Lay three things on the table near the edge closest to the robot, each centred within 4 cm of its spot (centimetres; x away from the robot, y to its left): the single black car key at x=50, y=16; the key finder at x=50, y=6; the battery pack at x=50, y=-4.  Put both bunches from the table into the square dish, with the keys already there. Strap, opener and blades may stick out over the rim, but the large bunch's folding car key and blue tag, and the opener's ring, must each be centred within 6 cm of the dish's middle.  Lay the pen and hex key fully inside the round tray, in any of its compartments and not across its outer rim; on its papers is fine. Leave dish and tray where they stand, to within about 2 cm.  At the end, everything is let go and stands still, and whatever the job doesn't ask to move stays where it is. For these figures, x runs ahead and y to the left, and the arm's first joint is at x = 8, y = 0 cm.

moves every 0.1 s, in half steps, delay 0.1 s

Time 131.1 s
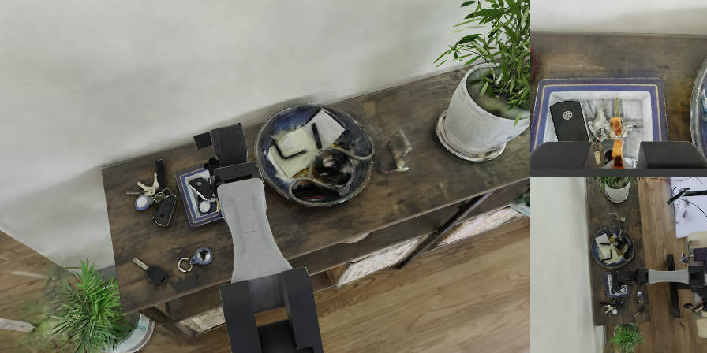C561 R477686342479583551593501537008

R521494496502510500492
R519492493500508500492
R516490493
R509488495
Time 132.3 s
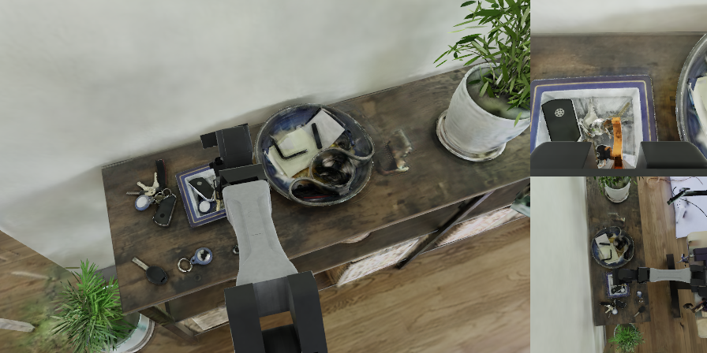C561 R480686342481583552594501533008

hold
hold
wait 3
R498500502502500500514
R498500502502500500514
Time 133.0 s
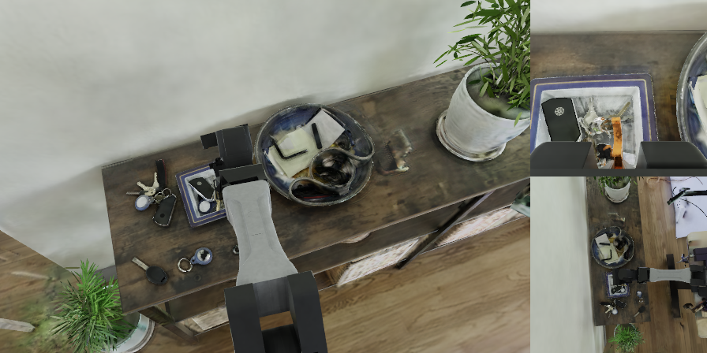C561 R480686342481583552594501533008

R498500502500500500514
hold
hold
hold
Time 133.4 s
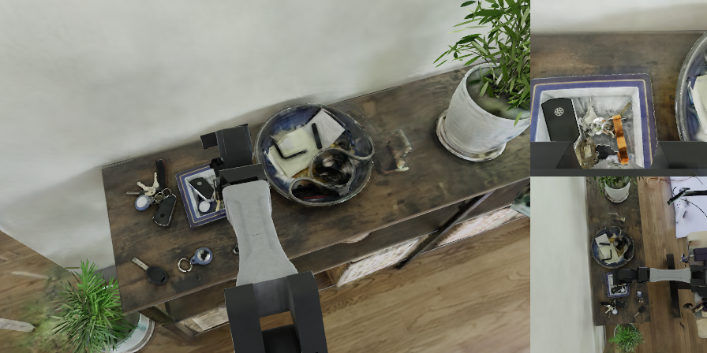C561 R480686342481583552594501533023

R497472504508500501500
R497444506514500502500
R495412505520500504500
R495392507525500507500
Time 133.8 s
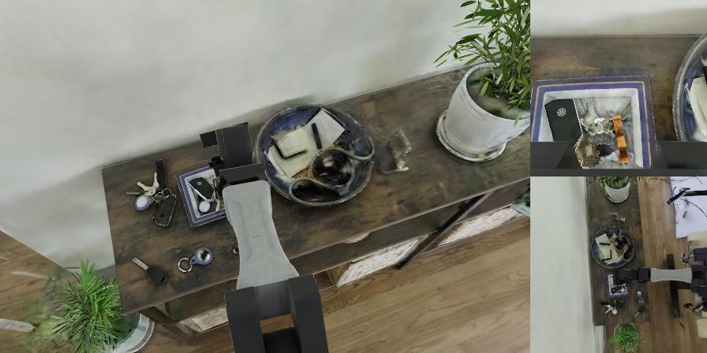C561 R480682342481582554594500533023

R468416494519510505500
R445452480509520504500
R441492477500520502500
R428522469492524501523
